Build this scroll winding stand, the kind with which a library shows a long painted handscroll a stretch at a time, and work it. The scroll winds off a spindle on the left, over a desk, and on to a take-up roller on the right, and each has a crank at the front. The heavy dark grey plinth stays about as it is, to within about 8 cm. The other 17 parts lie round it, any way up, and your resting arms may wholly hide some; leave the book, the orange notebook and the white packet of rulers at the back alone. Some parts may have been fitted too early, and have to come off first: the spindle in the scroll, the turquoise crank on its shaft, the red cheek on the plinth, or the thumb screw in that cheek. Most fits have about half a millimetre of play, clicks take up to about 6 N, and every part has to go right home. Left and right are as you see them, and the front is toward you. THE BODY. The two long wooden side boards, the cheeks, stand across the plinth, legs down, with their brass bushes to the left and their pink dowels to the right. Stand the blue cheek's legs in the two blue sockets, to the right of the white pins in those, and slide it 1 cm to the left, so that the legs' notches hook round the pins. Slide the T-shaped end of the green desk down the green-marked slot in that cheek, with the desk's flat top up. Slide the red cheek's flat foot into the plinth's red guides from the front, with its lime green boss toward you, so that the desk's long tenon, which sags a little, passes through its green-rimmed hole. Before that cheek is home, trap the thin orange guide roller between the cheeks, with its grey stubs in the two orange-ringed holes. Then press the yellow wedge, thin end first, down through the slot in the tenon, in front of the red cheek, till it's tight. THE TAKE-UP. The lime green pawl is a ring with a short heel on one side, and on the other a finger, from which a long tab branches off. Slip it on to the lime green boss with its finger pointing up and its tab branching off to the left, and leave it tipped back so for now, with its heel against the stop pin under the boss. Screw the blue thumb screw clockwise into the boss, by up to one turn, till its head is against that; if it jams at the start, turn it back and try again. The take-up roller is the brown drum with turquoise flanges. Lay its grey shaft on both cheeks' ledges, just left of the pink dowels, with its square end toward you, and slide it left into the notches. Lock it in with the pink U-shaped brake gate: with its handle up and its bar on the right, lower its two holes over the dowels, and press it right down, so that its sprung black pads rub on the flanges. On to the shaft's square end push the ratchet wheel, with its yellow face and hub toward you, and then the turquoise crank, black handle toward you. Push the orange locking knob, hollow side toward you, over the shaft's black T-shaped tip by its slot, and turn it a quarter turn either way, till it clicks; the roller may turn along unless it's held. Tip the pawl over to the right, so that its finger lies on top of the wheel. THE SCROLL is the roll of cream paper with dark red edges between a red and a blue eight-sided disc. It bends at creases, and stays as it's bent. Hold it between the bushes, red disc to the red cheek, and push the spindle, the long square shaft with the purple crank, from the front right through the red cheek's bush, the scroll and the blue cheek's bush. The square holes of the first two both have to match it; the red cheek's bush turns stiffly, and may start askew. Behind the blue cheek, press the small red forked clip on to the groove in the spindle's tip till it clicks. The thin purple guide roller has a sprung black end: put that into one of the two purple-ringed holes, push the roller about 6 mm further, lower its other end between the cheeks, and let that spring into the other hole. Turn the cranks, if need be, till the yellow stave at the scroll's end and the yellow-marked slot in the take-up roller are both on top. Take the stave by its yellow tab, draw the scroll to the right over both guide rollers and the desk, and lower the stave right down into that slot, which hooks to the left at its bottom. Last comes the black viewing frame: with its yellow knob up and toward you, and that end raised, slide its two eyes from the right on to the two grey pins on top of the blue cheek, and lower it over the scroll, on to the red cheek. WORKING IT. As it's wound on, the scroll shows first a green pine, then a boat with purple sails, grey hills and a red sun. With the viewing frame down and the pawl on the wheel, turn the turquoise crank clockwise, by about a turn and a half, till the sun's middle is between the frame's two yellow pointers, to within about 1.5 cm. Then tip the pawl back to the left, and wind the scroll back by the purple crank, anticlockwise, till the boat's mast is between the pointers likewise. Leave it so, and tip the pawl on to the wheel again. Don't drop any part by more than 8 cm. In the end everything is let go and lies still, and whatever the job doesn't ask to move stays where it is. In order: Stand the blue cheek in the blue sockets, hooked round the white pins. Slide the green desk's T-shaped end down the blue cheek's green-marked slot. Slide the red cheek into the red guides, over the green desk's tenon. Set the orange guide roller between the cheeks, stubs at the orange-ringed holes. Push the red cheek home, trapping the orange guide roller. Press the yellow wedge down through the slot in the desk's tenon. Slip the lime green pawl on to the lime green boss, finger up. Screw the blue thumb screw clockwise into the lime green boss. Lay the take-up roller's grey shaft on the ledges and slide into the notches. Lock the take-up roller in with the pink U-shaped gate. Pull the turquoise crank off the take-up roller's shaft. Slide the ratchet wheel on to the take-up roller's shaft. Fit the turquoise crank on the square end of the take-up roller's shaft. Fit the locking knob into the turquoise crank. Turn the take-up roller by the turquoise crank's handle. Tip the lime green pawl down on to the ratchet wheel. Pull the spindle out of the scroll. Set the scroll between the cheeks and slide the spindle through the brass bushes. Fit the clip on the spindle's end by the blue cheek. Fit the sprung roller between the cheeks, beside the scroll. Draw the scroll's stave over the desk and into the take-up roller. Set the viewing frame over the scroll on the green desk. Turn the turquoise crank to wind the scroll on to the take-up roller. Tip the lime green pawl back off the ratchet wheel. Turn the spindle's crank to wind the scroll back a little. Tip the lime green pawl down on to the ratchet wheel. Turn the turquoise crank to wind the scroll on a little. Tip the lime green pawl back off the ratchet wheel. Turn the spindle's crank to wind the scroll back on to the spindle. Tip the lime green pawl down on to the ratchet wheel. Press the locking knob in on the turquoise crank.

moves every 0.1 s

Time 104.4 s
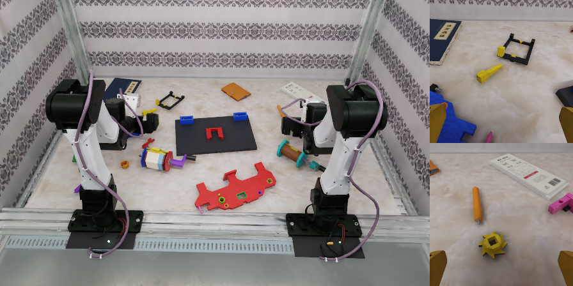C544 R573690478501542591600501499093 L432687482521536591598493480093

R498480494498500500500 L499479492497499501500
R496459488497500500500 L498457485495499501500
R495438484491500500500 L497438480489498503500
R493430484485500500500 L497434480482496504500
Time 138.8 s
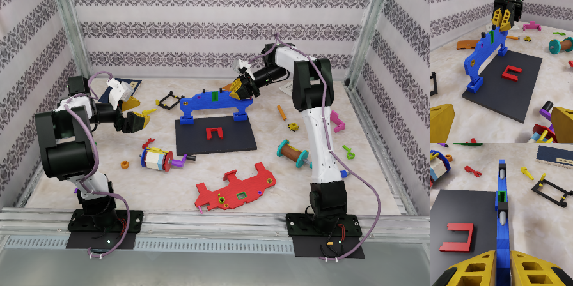C544 R510673495413548491487496599010 L444659452583529548550500413079

R504517502494501498492
R503516503493501496492
R502516504491501495492
R501518500492501493492
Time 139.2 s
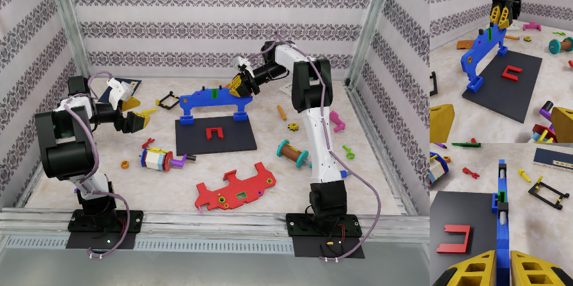C544 R510670496413548491487495599010 L444659452583529548550500413079

R501521495493501492492
R503524493493501493492
R504524494493501496492
R505521496494501497492
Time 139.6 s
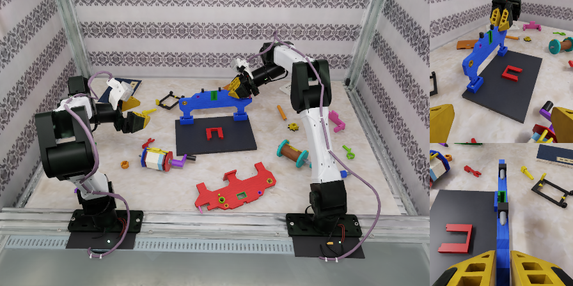C544 R510672495414549490487497599010 L444659452583529548550500413079

R505517498495501497492
R506517498495502496492
R506517498495502496492
R506516498495502496492
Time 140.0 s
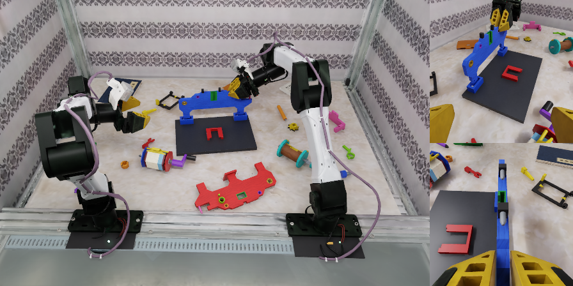C544 R509673495413549490487497599010 L444659452583529548550500413079

R506516498496501495492
R505516498496501496492
R504515498496501496492
R503508498497501497492
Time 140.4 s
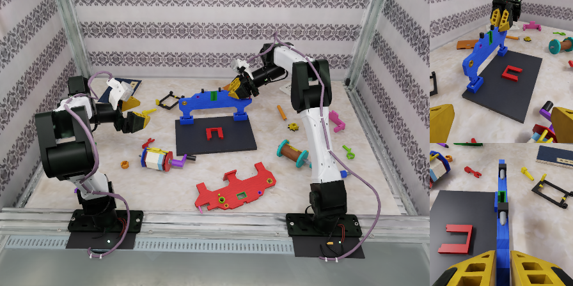C544 R509673495413549490487497599010 L444659452583529548550500413079

R502502498499500498492
R501495499501500499492
R500489499502500501492
R500489499
R500489499
R500489499
R500489499
R500489499
R500490499
R500490499
R500490500
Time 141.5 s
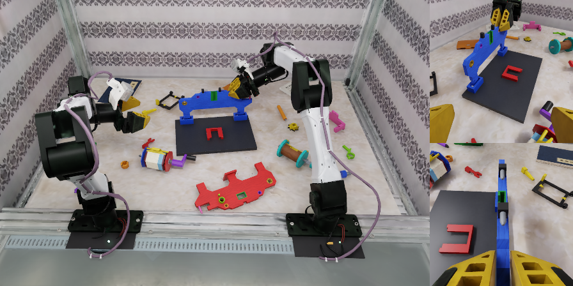C544 R510672495413549490487497599010 L444659452583529548550500413079

R500491500
R499494500
R499496500
R500498500
